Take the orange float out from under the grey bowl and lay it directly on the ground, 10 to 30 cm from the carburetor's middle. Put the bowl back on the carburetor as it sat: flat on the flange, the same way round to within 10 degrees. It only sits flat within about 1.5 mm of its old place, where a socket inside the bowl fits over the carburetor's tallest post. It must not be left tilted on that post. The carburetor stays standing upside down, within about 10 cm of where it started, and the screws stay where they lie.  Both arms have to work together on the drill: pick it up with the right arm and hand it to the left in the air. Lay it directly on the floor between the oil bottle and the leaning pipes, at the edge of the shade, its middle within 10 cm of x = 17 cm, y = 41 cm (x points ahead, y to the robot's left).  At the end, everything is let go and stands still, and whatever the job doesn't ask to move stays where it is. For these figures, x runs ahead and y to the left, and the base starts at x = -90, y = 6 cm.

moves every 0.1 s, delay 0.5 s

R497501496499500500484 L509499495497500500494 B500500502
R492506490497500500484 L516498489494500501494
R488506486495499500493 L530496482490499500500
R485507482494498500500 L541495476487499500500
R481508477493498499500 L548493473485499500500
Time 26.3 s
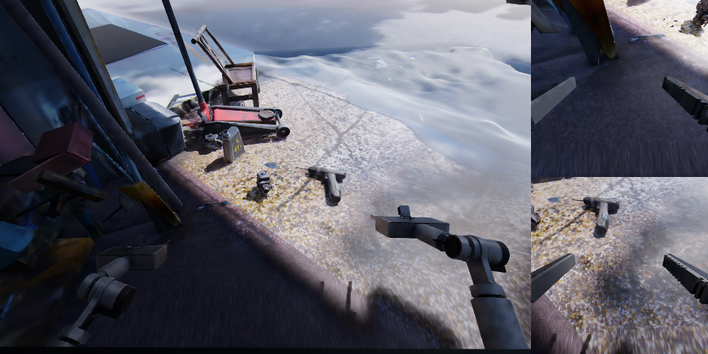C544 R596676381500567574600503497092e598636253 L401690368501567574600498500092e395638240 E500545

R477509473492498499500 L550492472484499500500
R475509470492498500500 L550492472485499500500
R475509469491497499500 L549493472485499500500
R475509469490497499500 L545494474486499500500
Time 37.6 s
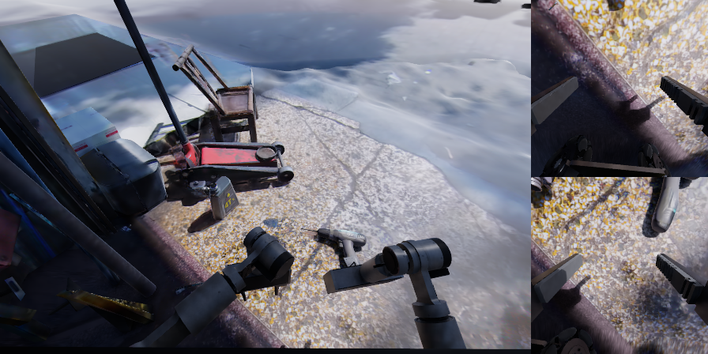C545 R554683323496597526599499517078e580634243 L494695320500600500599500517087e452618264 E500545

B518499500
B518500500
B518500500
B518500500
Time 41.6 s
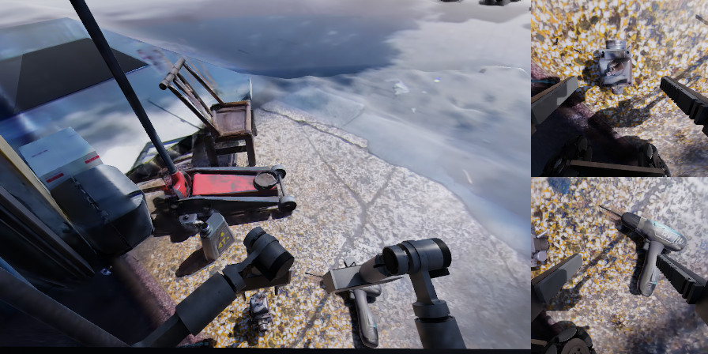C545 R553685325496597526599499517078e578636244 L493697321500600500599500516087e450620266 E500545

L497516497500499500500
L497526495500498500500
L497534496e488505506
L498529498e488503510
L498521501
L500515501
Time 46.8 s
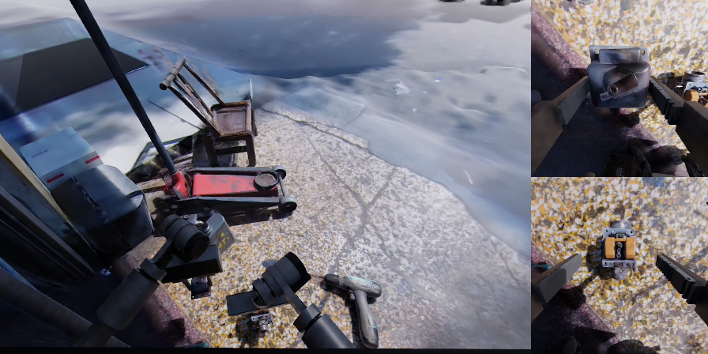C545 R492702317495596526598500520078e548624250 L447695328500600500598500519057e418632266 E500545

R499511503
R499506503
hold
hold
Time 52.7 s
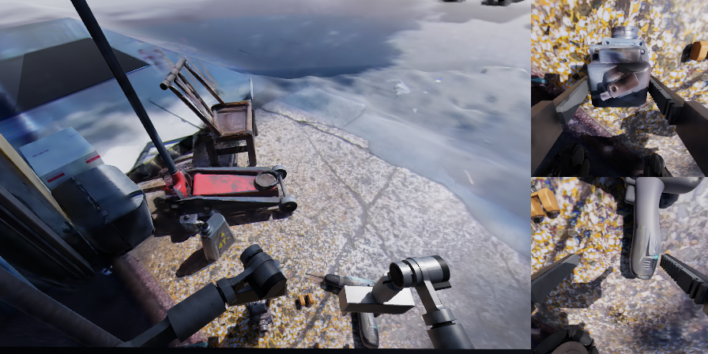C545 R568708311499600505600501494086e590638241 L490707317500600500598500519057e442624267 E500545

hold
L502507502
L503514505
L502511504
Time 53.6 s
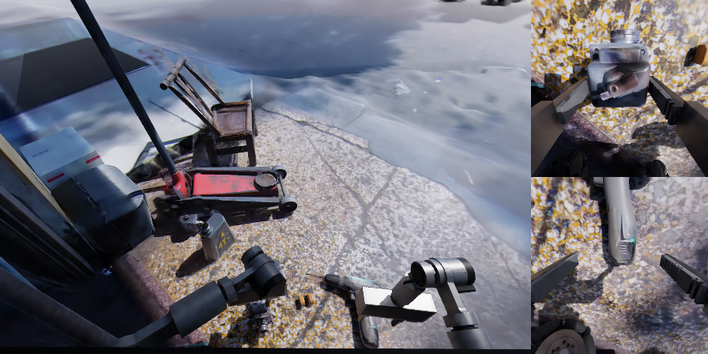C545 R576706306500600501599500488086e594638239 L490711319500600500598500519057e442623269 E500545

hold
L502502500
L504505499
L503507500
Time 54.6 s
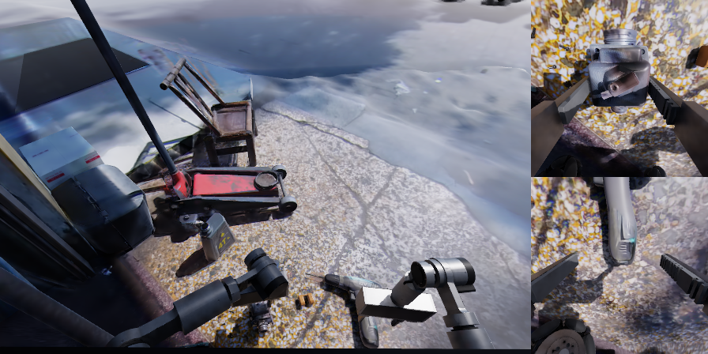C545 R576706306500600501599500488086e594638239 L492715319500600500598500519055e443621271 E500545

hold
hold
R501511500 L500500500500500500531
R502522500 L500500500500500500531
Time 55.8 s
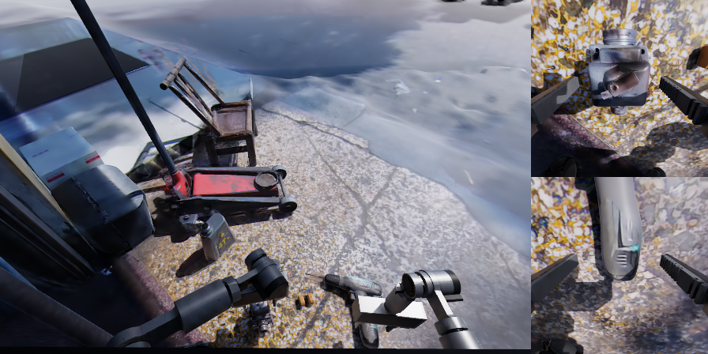C545 R577725306500600500599500489086e594638239 L492713320500600500598500519085e443621271 E500545

L500489500
L499498500
hold
hold
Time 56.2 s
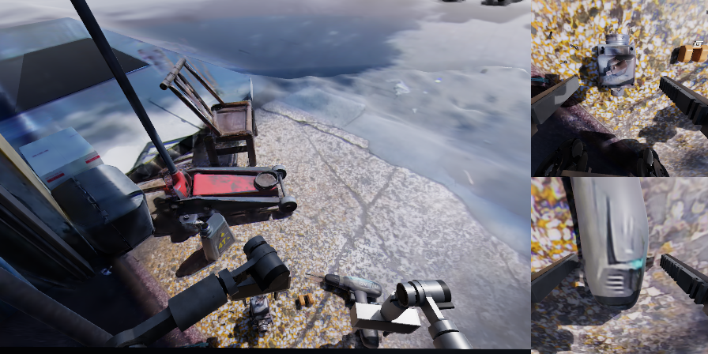C545 R578733306501600500599499489086e594638239 L493701319501600500598499519086e442622271 E500545

R497500500500499500460 L501498500501504500500
R494500500500499500460 L501497501501507500500
R496500501500500500460 L502496501501511500500
R499500500500500500460 L503494501502515499500
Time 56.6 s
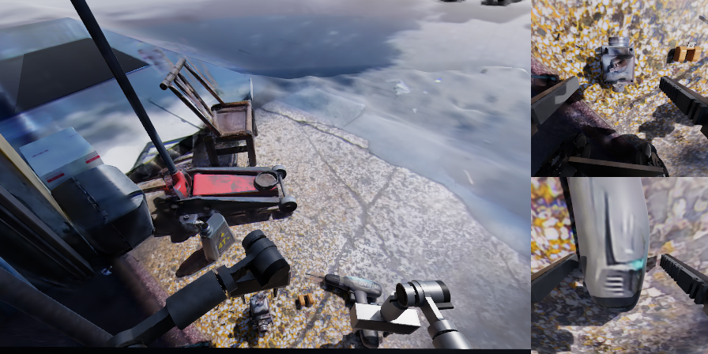C545 R578734306501600500599499489086e594638240 L492697319500600500598500519086e442622271 E500545

R499499500500500500460 L504492501503518499500
R499500500500500500460 L503491501503521499500
R500500500500500500460 L504490502502522499500
L504491502503521499500
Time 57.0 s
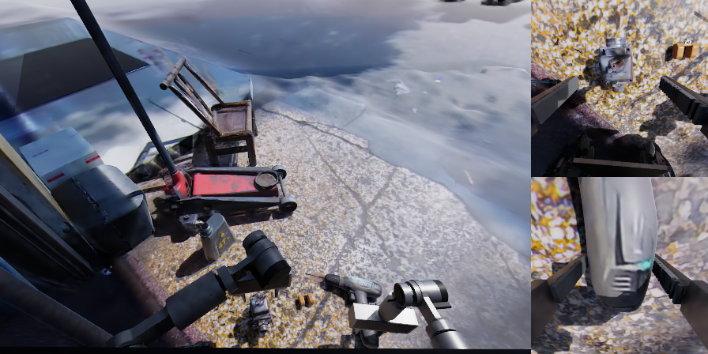C545 R577733306501600500599499490058e593638240 L493696320500600501599499511086e442622271 E500545

L503492502503519499500
L503493501502517499500
R500490503501500502490 L503492502503517499500e501503494
R501479507501501503490 L503492502504517498500e501505491
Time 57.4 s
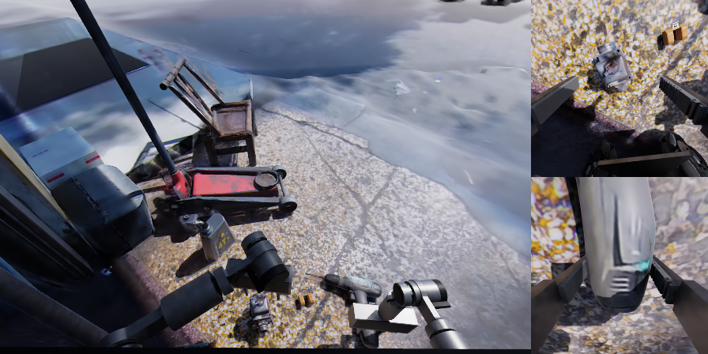C545 R577733306501600500599499490054e593638240 L495692320503600505597498477086e438623273 E500545

R504467513501501504490 L505493500503516497500
R505459519501501506490 L504493501503516497500
R507460526501502506490 L504493501504516496500
R509462531501503505490 L505493502505516495500e493508490
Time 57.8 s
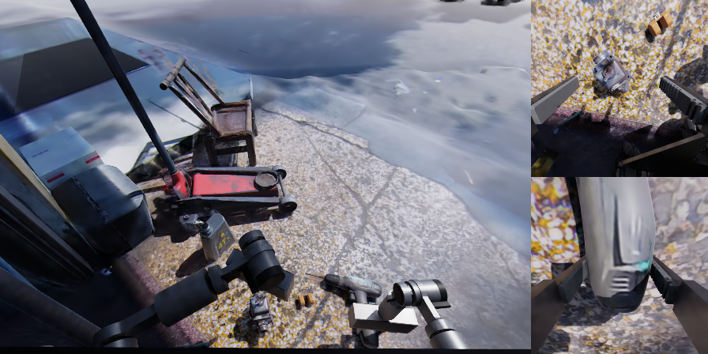C545 R577733306501600500599499489054e593638240 L496688321506600508588498453086e436623274 E500545

R510465536501504504490 L505493502505516494500e494509487
R510469540501504504490 L506494500505514492500
R511475543502505503490 L505494501505513491500
R513479545501505503490 L505494501505514491500
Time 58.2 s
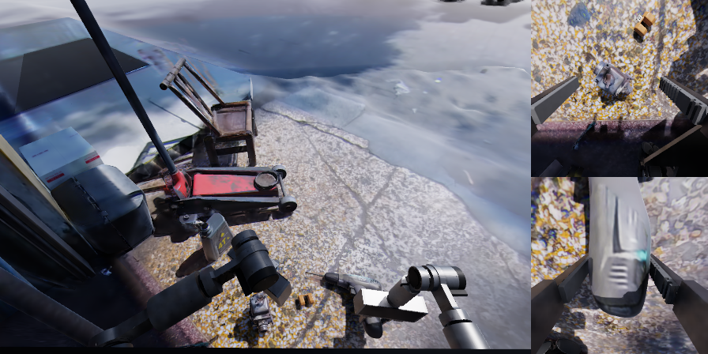C545 R578716313492600500599508487054e596637245 L498685321514598511571497429086e433625272 E500545

R510472537501504502490 L506494501506512490500e485509487
R507464529501504501490 L506495501506511488500e485510484
R498459511500506501490 L506495501505510487500
R489454499501510500490 L506495501505509486500
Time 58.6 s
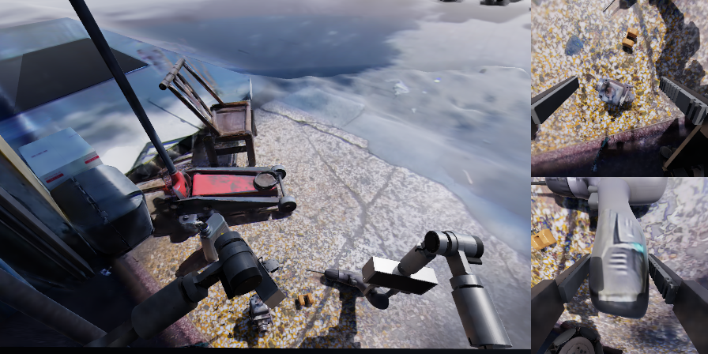C545 R582703329485599502597515482054e599634258 L501681322529595514552497415086e427629269 E500545

R477463491500516500490 L506494501505508486500
R470472488500522500490 L505494501504507486500
R467475485501523500490 L506494501504507484500
R467476485501523501490 L506495501504506484500
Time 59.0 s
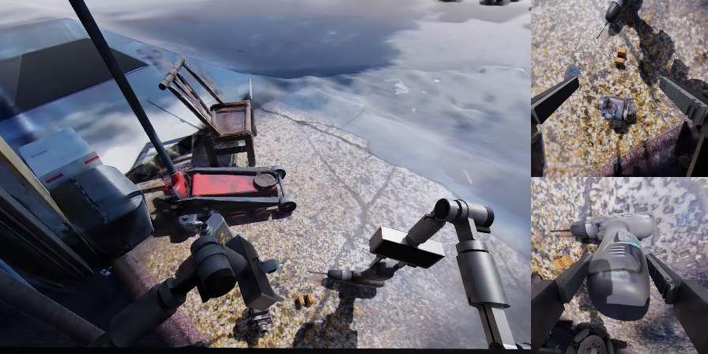C545 R586689340485599504595516473053e598630269 L504678323548587515535497406086e419632265 E500545

R467477486500523501490 L506494501504504484500
R467477486500523500490 L505494501503504483500
R467477486500523500490 L505495501503504483500
R467476485500523501490 L505494502503503483500
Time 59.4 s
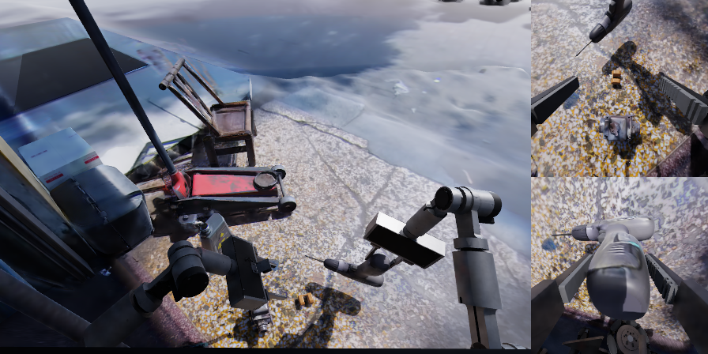C545 R574675335488599509582515445053e589630268 L507675324568572514522498402086e408634262 E500545

R467476485501523501490 L505493502502502483500
R467477486501523500490 L506493502501502482500
R467477486500523500490 L506493502501502483500
R467476486500523501490 L505492502501502484500
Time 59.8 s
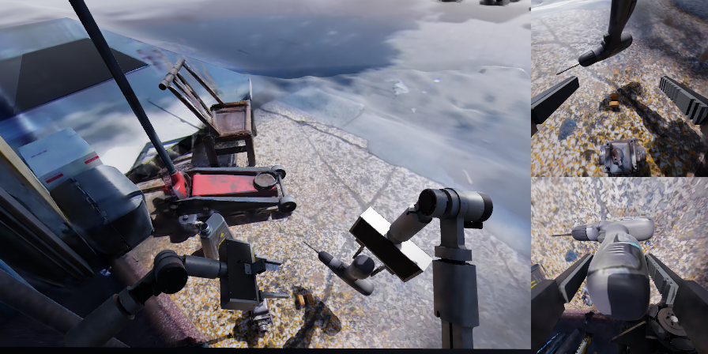C545 R562667330491599512560515421053e576630265 L510673324584554512515499401086e401635260 E500545

R475481489501517500490 L504493501501502488500
R482487492501511500490 L504495501500501492500
R491493497500506500490 L502497501500500496500
R498498500
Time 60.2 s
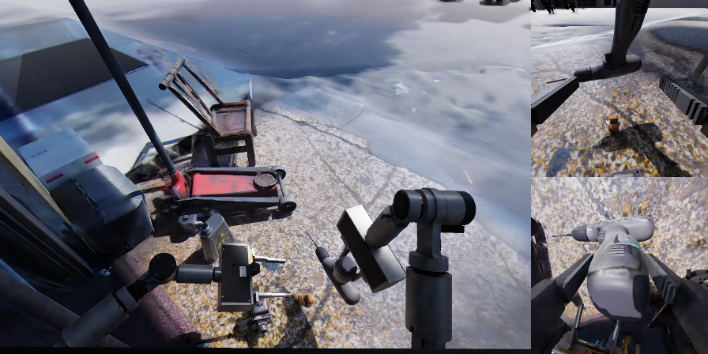C545 R548657323496599515527516405053e561626261 L512671324595530510511500401086e398635260 E500545

hold
hold
hold
hold
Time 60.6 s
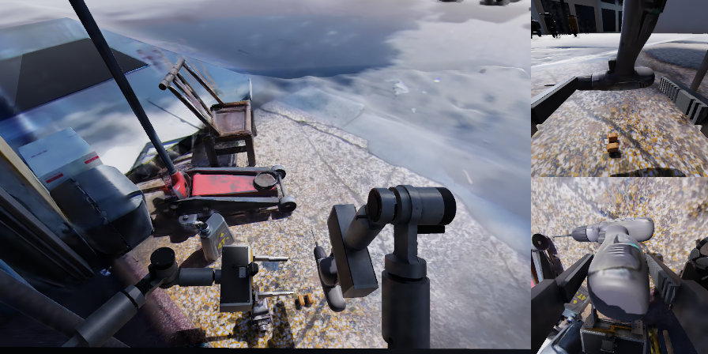C545 R538650319499599516504516401053e550622259 L513669325599515508508500400086e404635260 E500545

L508500498504499498500
L517501497509497496500
L528501493513495493500
L537501491517494490500
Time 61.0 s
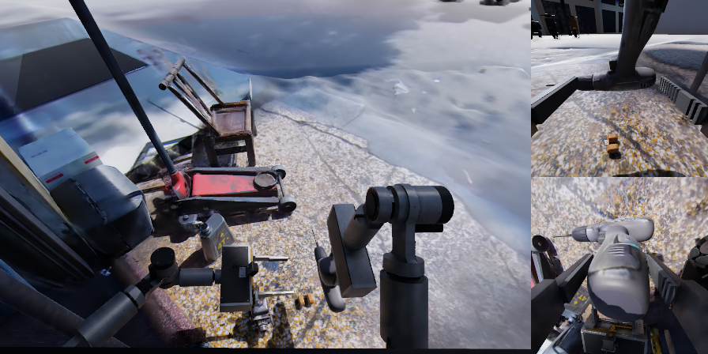C545 R538650319500599516503516401053e550621259 L514669325599514508508500400086e406635259 E500545

Re500500500 L523500494510497494500e525498498
Re500500500 L506498499e500499504
Re500500500 Le492500505
L519500500504498497500
L539499500509497495500
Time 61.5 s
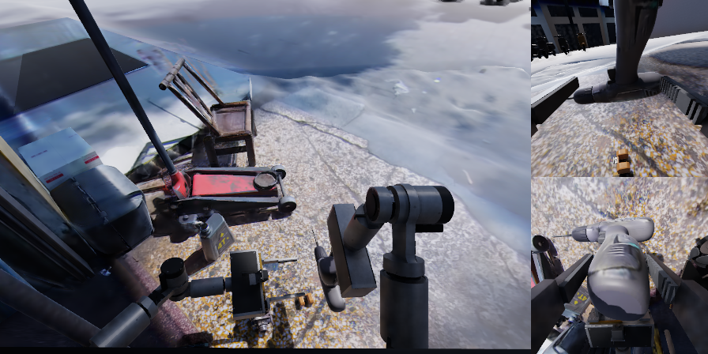C545 R538650319500599516503516401053e550621259 L525669323599502517516520403086e413636257 E500545

L540495502505499496500
L533494507
L523496507
L516498504
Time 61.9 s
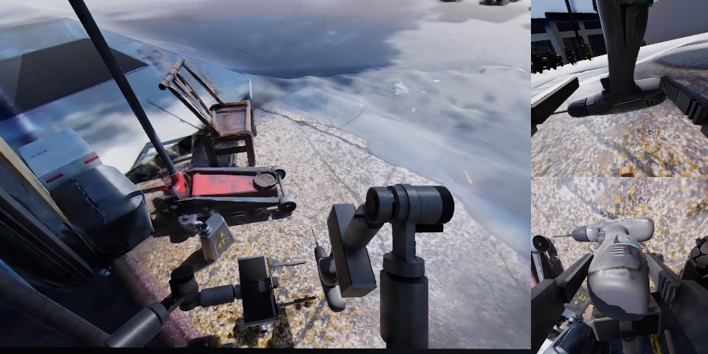C545 R538650319500599516504516401053e550621259 L528669322598499518517522404086e419634258 E500545

L508497503e509493506
L502497502e502501496
L500502499
hold
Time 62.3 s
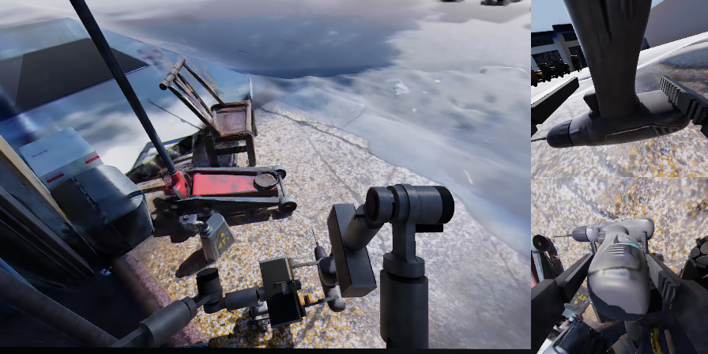C545 R538650319500599516503516401053e550621259 L543669323598494519520527406086e432628266 E500545

hold
hold
hold
hold
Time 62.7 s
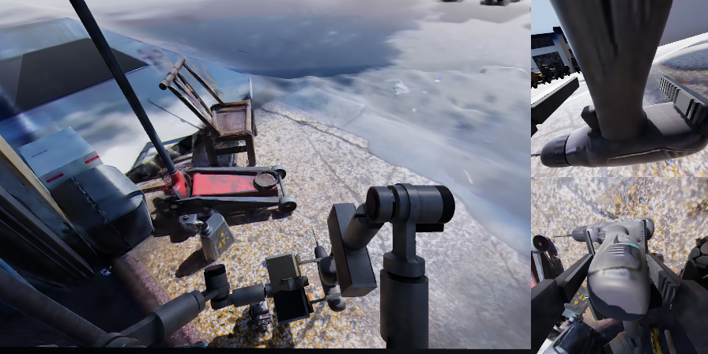C545 R538650319500599516503516401053e550621259 L546668323598494519520527406086e436624271 E500545

L499502500500500500460e500503495
L499503500500500500460e500501498
L499503499500500501460
L500500500500500500460
L500501498500500500460e501495505
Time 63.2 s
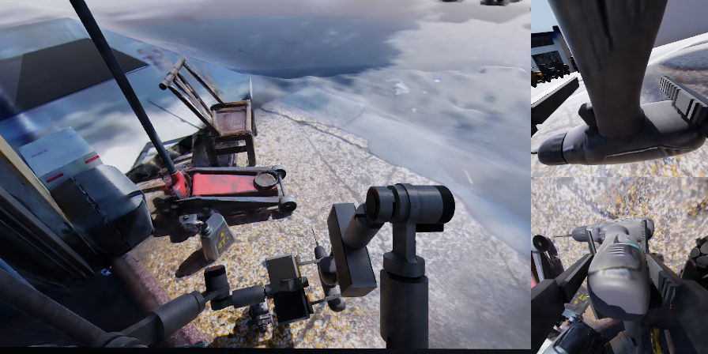C545 R538650319500599516503516401053e550621259 L546668324598494519520527406086e436624270 E500545

L500500500500500500460
L500500500500500500460
L500500500500500500460e499502497
Le499502497
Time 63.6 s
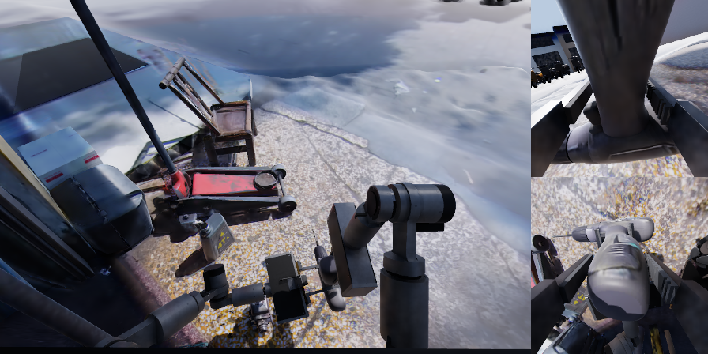C545 R538649319500599516504516401053e550621259 L546667324598493519520528406046e436625270 E500545

L500502499
hold
hold
R500500500500500500534
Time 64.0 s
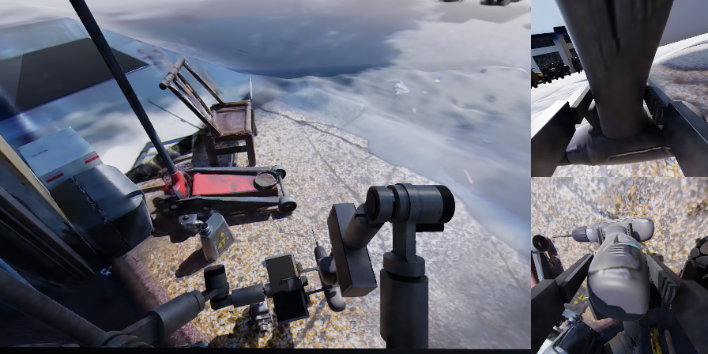C545 R538650319500599516504516401053e550621259 L546667324598493519520527406042e436624271 E500545

R500500500500500500534
R500500500500500500527
R500500499500500500514 L500496501
hold
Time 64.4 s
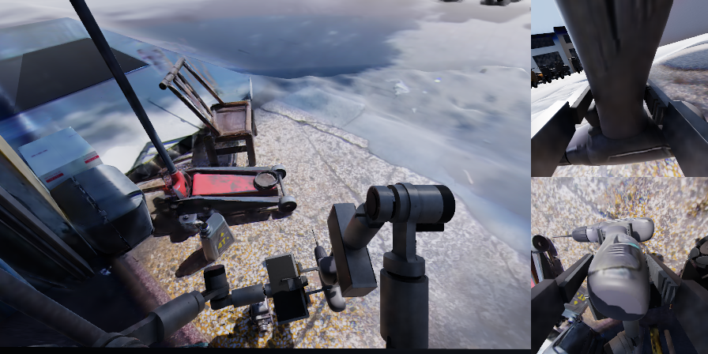C545 R539650319500599516504516401053e550621259 L546667324598493519520527406042e436624271 E500545

hold
hold
hold
R502492500 L490500498
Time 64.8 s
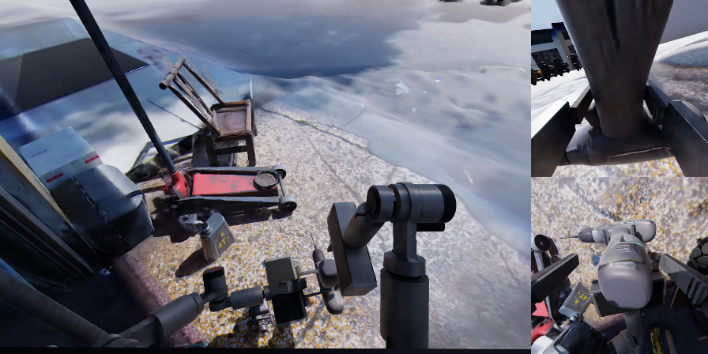C545 R538649319500599517504517402086e550621259 L545670324598495519520527406042e436625269 E500545

R504484501 L480501496
R502489501 L486504496
R500497500 L497503497
L500500500
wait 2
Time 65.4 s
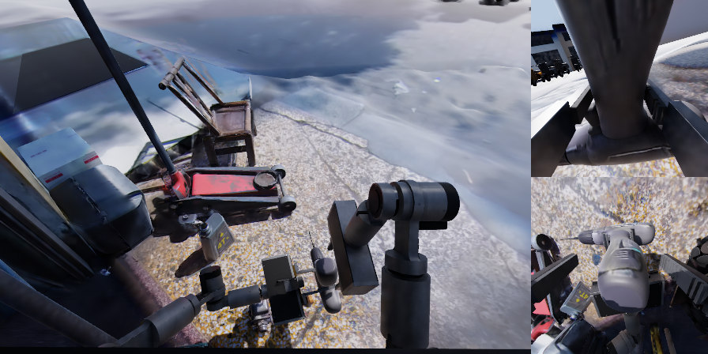C545 R539646320499599517504517402086e550620261 L541669323598495519520527406042e434627266 E500545

hold
R507498504 L490504505500500501490
R515495508 L481507509
R525496514 L467508511500501507490
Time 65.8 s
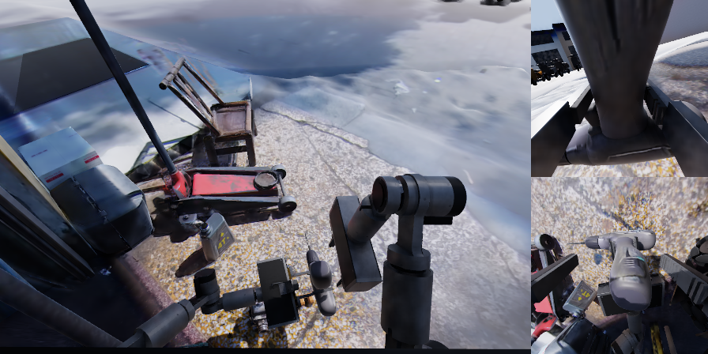C545 R539645320499598518504518402086e550620263 L540670322598495519520527406042e431629263 E500545

R533498518 L456507510500502513490
R536502520 L449506503501503519490
R536505521 L446504496500504524490e439510482
R527504515 L445500495502504526490e442501493
R519502510 L443500497501504527490
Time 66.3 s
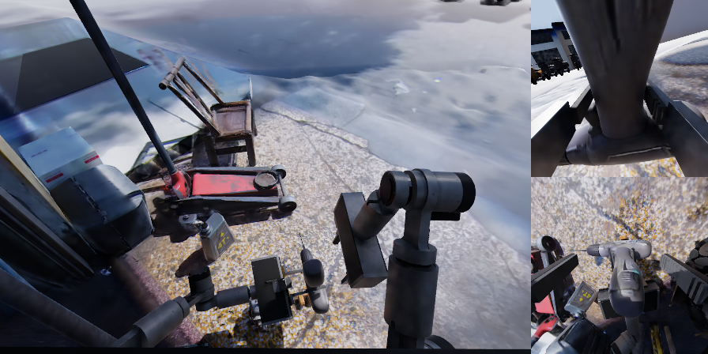C545 R543643322499599517504517402086e552619265 L534672325598498519519527405042e427630264 E500545

R509501505 L445500498501504526490
R502501501e496498500 L446499500501504525490
Re494498499 L448501500501503524490
L449502502501503522490
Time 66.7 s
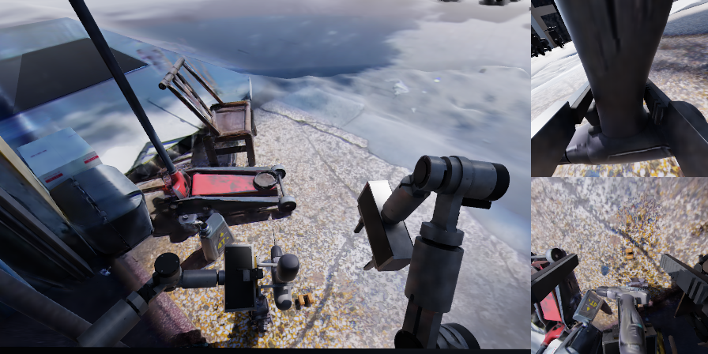C545 R558644330499598517504518402086e560620272 L512672326595527513505529405042e404635257 E500545

L450505502500502521490
L450508503501501520490
L451512504501501519490
L452514504500501518490
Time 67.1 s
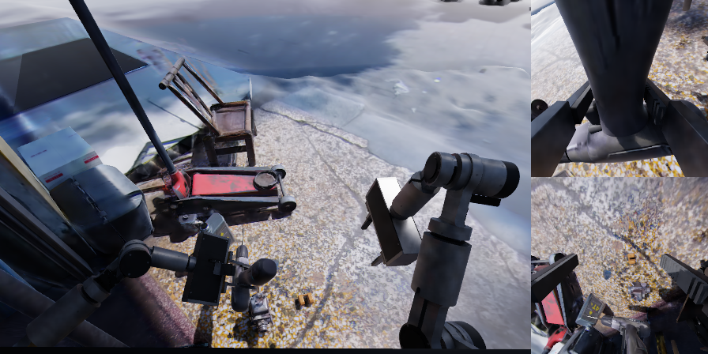C545 R562644332499598518504518402086e562620274 L488672324578562507486527405042e386631263 E500545

L453516505500500516490
L454519506500499515490
L452522505500499515490
L450524506501498516490
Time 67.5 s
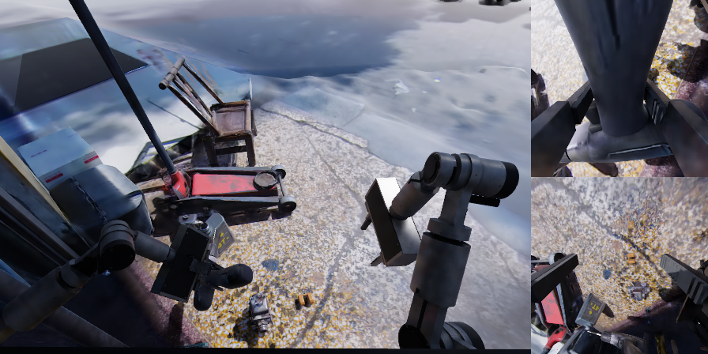C545 R562644332499598518504518402086e561620274 L466676324554584504475521405042e377625270 E500545

L449526506501498516490
L448526506500499516490
Re495497500 L451525505500499515490
Re494497500 L454524506500499514490
